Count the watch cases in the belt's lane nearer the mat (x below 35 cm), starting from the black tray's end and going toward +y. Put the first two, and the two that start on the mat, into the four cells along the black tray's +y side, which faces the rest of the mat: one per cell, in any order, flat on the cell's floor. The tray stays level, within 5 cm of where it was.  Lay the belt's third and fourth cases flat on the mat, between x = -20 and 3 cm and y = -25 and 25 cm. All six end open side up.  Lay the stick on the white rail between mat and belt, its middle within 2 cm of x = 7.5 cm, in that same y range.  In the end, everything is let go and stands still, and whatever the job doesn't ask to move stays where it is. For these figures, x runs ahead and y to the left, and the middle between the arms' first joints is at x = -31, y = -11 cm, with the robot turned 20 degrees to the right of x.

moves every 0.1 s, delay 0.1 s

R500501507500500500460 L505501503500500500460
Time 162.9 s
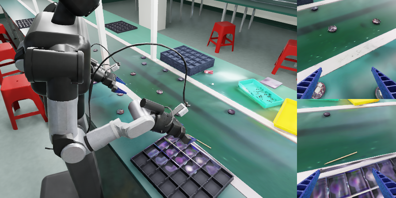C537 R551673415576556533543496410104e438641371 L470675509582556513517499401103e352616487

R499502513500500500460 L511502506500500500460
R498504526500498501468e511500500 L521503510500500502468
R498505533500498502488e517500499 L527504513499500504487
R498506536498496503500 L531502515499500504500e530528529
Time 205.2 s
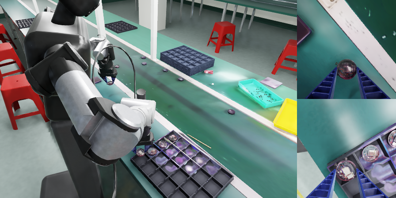C537 R494689399497598520599500516042e483588332 L438690546502595531600499495041e374611537

R501502497500503500490 L496503497500500501490
R502503496500504500490 L495504496
R503503495500504499490 L496504496
R503503496500503499490 L496504496500499500490
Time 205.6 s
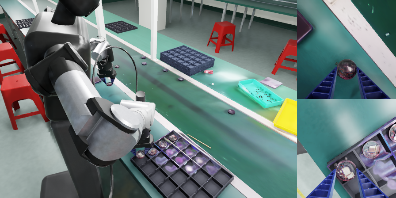C537 R494690397497598520599500512042e482588331 L436691545502595531600500495041e373610538

R502501499 L498502497
R502499500 L499501498
R502499500
R502499500
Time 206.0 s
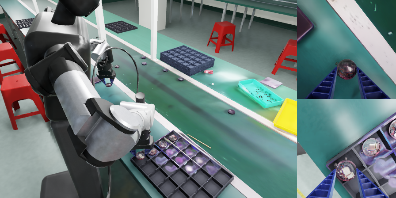C537 R494691396498598520600500510042e482588331 L436691545501595531600500495041e373610537

R502499501
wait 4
R500505500 L500505500
R499511501 L500511500
R498514500 L499513501
R497514499 L501511501
R498511499 L501509501
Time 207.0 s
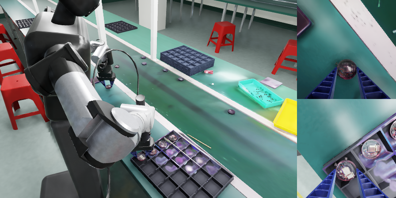C537 R495695397499598520600499510042e481591332 L435696544501595531600500496041e373612536

R498509499 L501508501
R498507499 L501505501
R498505499 L501503501
R498503499500500501514 L501501501500500500514
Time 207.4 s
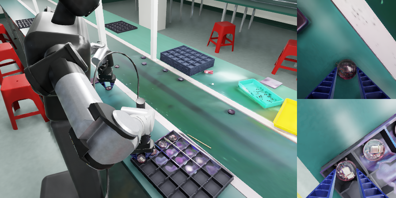C537 R495698397499598520600499510042e481593332 L435698544501595531600500496041e373613535

R498502499500500501507 L501501501500500500513
R498501499 L501500501500500500509
hold
hold
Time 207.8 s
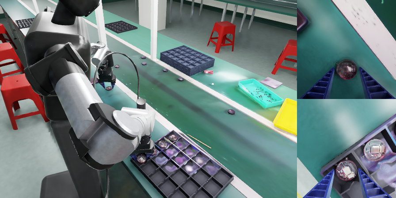C537 R495698397498598520600500510048e481592332 L435698544501595531600500496053e373613535

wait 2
R499494500 L501493500
R500488500 L500486500
R505479503 L501475502
R511473505501501499500 L500468502
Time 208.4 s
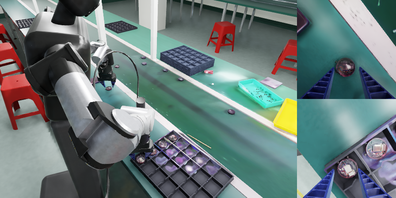C537 R494694396497598520600501509048e482591332 L436693544501595530600500496053e373611537

R522478510502507499470 L504466507503498499505
R529486512502512499470 L507467512504497499506
R533491514503515498482 L511473519504496500500
R533493513503517499500 L514477526506494499500e518486519
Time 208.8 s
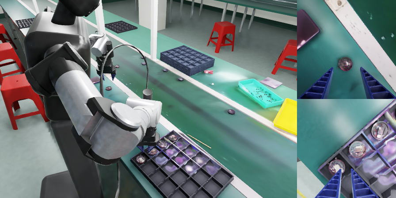C537 R503688401501597523600500494019e484588333 L438681548500594534600500500058e376607541

R532495513503518499500 L514484531506493499500e519484520
R534495513503518498500 L514489532505495500500
R533496513503517498500 L513493533505494501500
R533496513503517498500e504514509 L512495534506494501500
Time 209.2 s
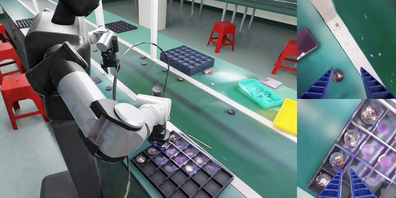C537 R516686406509596526595500468018e486592336 L443676561497591541600500509058e383603547

R532497513503518498500e503516510 L510498535506494501500e518487513
R531499513503518499500 L509499535505494501500e518485513
R531499512503517498500 L508501536505494501500
R534498513503518497500 L507504534505493501500
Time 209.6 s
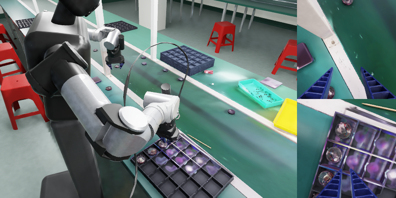C537 R528686411517595527584500445018e489597341 L447675575492588546598500518058e390601550

R533499513503518498500 L505505535506493501500
R532499513503517498500 L505506534505494501500e516498504
R532499512502518497500 L502508534504494501500e516498504
R531499512502518497500 L500507536505493501500
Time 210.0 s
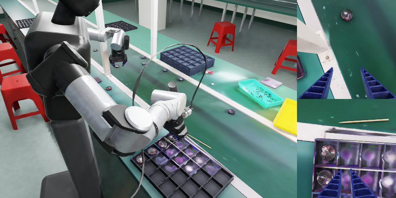C537 R541686416527593524566500425018e492602348 L449678589486585551596499527058e396602551

R529499512502518497500 L498509534506493502500
R528500510502518497500 L498511531505493502500
R524500510502518497500 L497510528505493502500
R522500508501519497500 L496509526505493502500
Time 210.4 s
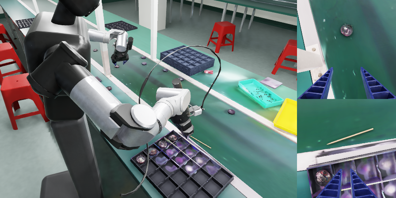C537 R552687420536591518544500410018e494607357 L448682602479580556593499536058e402605551

R520500508501519497500e501514523 L496509522504494502500
R519500507501518496500e501514523 L495508520505493502500
R516501506501519497500 L495507517504494502500
R513502505500519497500 L495508515503496502500
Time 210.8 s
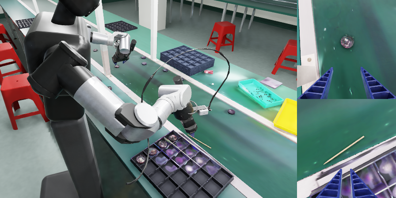C537 R558688423543590509521500402018e495611365 L447685609472576559590500543058e408607550

R513500506501518496500 L495506514502498501500
R512501504501518497500 L495506511
R511501503500519497500 L495505511
R510500504499518496500 L496505509
